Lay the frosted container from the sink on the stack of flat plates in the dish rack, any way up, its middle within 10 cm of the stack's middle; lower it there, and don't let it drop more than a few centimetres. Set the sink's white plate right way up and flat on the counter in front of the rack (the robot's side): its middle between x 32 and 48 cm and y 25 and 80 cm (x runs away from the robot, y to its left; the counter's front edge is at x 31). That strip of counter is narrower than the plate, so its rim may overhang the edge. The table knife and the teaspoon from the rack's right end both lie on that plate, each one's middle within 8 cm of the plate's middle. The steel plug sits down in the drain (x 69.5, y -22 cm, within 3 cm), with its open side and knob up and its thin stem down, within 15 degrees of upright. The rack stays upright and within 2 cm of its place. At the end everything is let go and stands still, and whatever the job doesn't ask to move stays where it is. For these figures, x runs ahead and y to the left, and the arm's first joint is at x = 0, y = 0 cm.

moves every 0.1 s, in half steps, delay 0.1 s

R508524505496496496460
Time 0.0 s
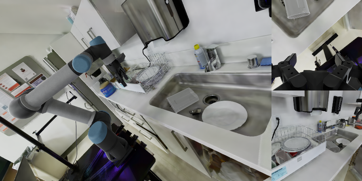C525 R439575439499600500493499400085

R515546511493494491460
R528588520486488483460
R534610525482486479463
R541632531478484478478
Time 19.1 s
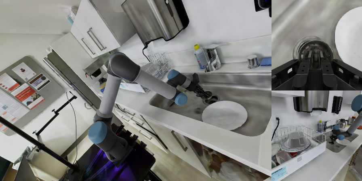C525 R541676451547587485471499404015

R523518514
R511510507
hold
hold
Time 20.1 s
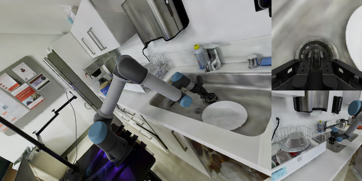C525 R545686453548587486471500404015

R502536500
R502534500
R500534500
R502522502
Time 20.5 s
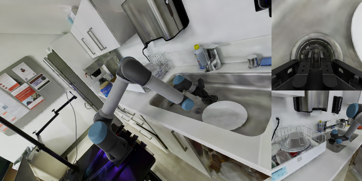C525 R545692453548587486471500404015

R502508500
hold
hold
hold
R500498500500500500514
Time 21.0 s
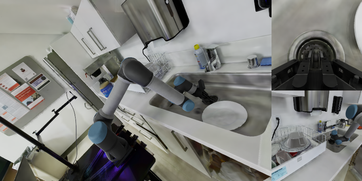C525 R545694453548587486471500404015

R500498500500500500513
R500498500500500500513
R500498500500500500505
hold
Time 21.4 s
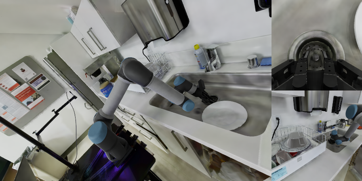C525 R545694453548587486471500404028

hold
R492476503
R484452505498498498500
R477426508
R477420508
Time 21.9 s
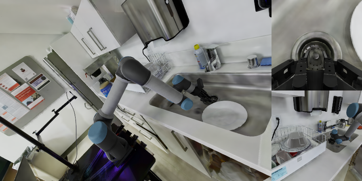C525 R544689454548587486472500404028

R478424504494498503495
R482436500488496505495
R479456490473490512500
R475470484461486515500
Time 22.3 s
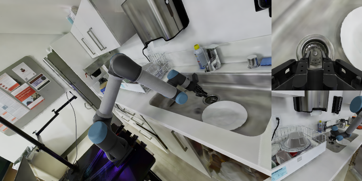C525 R540677454547587482473495404023

R470480479448480521500
R468480477444478523500
R468484477440478525500
R470486477440478525500
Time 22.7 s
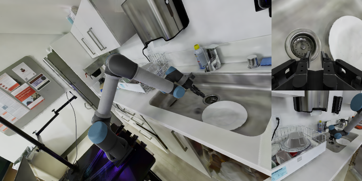C525 R534673450539583460488462408023

R470492477440478525500
R468500475440476525500
R468510477442478523500
R470514479444478523500
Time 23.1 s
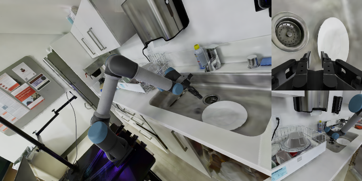C525 R529672446534569437507431428023

R479514486457484518500
R483512489469488515500
R492508495487494507500
R496506498494498503500
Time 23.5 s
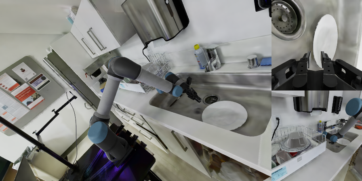C525 R525673443534555424521417449023

R500504500
R500504500
R500504500
R500504500
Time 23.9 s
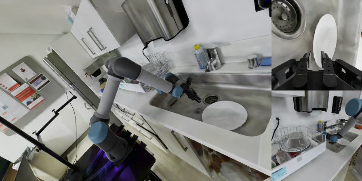C525 R525673443534555424522416450023

hold
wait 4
R505512486
R512524471498500502500
R517532460
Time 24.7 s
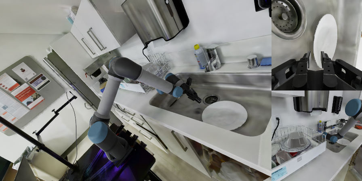C525 R525675441534555424522416450023

R515530463
R513526465
R513524467
R511522469
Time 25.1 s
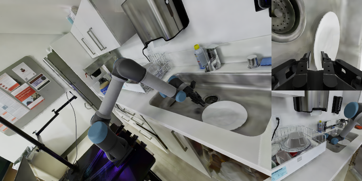C525 R528680435534554423522416451023

R512520471
R506512481
R503504490
R500500498500500500477
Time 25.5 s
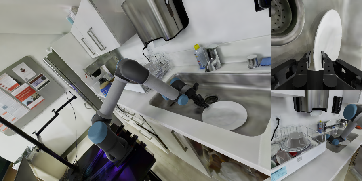C525 R530683431534554423523416451023

R500500498500500500477
R500498498500500500480
R500498498500502500494
R500498498500500500494
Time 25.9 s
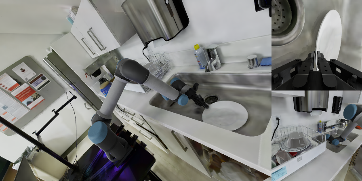C525 R530683431534554423523416451006

R500498500500500500494
R498476504494500497494
R497454508489502493494
R491426515483500489494
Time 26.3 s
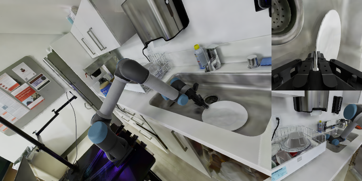C525 R529681431534552422522415452006

R488416519481498490495
R474408524481496492495
R468406527485494491495
R448398531494488495495
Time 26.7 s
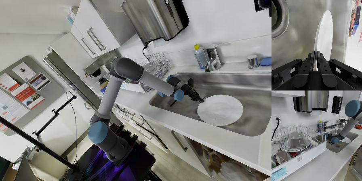C525 R526667434537541417518409462005

R437390536498486496495
R431392536500484500495
R437398536500486498495
R454424526500488500495
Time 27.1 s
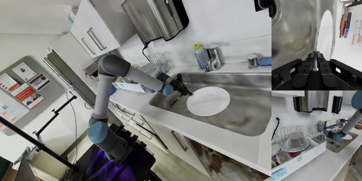C525 R515649440545539420519408466005

R466442519500492498495
R485472509
R490486505
R500496502
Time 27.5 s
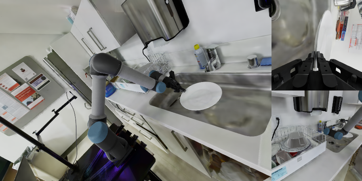C525 R510640443549539422520408467005

R500496502
R500496502
R500496502
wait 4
R476496496500496500495
R451494490500490502495
R410492482500482502495
R387490476500476500495
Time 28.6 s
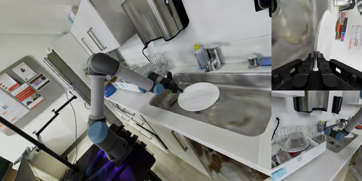C525 R504639442551539424522408468005

R365490472500472500495
R361488470500472500495
R357490474500472502495
R356490478500472500495
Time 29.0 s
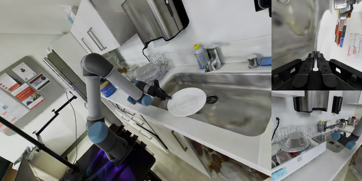C525 R481637437563539433527408472005

R355492495500472500495
R354492505500472500495
R358494526500474502495
R361496540500478502495
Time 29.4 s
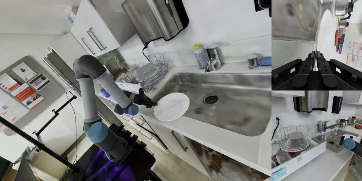C525 R455635436574539445531408477005

R369498564500480500495
R374498575502482498495
R383500588502484498495
R390502596502488500495
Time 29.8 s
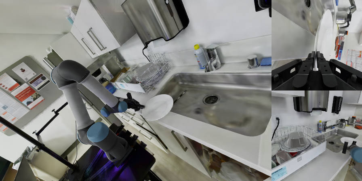C525 R431635448580539455534408481005

R394504602500490500495
R395504604500490500495
R395504604500488500495
R395506604500488502495
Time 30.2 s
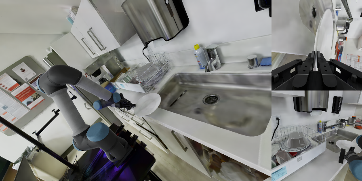C525 R412635466583539461535408483005

R394508602500488502495
R394510602500488500495
R394510602500488500495
R394510602500490500495
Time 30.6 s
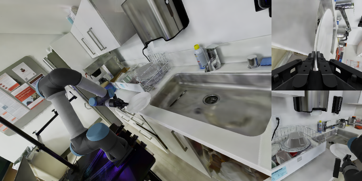C525 R393636485586539468536408486005

R400510597498490500495
R404514593498490500495
R427526579498492500495
R442536567
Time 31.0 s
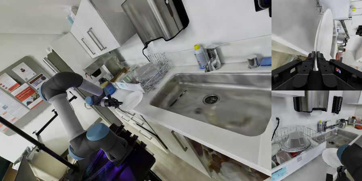C525 R376637503588539474537408488005

R466546549
R475548538
R490544519
R495538508
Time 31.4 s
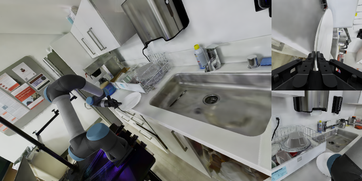C525 R369643512588539475537408489005

R498524498
R498514498
R500506498
R500506498
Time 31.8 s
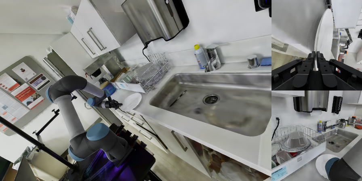C525 R369646512588539474537408489005

R500506498
R500506498
R500504498
hold
R500502500500500500520
R500500500500500500520
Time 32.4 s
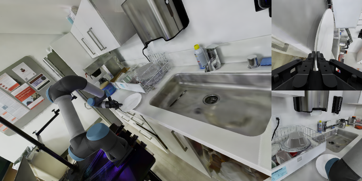C525 R369647512588539474537408489005

R500500500500500500520
R500500500500500500508
hold
hold
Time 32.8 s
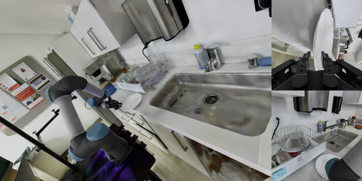C525 R369647512588539474537408489025

hold
R478492506
R457482512
R451470512502500502515
R460466507503502506515
R497454490509508511513
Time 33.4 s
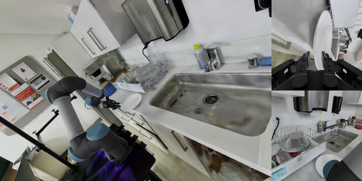C525 R362644514588540474538408488033

R522444478514514517500
R562426456522520526500
R580416447525522532500
R607426437527524534500
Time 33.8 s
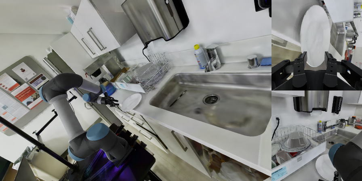C525 R367634509580552471547415476040

R617442436525522532500
R629474433523520528500
R633488432520518526500
R635500434518518525500
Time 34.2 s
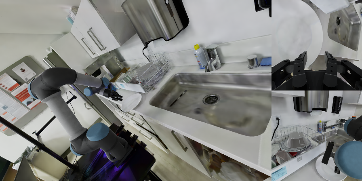C525 R389625498564571471558430457040

R635500434518516523500
R633502436518516523500
R635502434518516523500
R635502436518516525500
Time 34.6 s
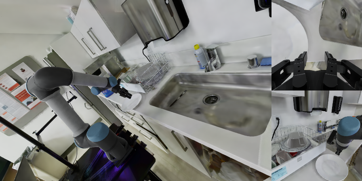C525 R413625487550583474561445444040

R635504436518516523500
R636512446520518524500
R639518456520518524500
R640528476520518524500
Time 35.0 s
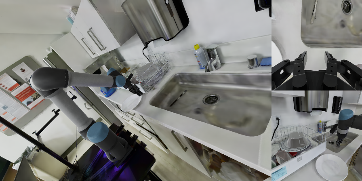C525 R438626476534592479562462431040

R642536492518516525500
R636550516518516525500
R629558533518516523500
R621568552516516521500
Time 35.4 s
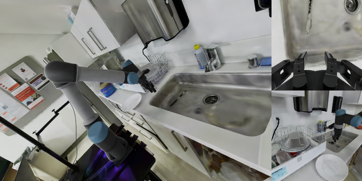C525 R463633476518598488558480421040

R616572560516516521500
R608578565514514521500
R604584565514512519500
R585594555509508511500
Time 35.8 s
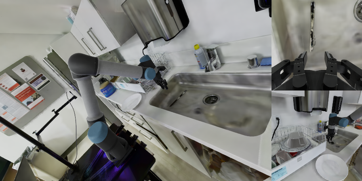C525 R483646487505600497552495415040

R568602546507506507500
R541586531
R530566521
R513532509
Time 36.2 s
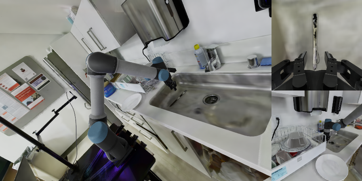C525 R495663495500600500550500413040

R506514503
hold
hold
R498524502500500500488
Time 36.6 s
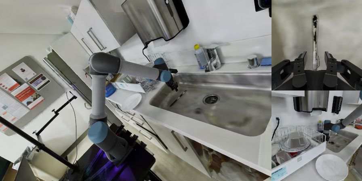C525 R496666496500600500549500413040

R498546502500500500488
R496572502500500500490
R494578503
R494574503
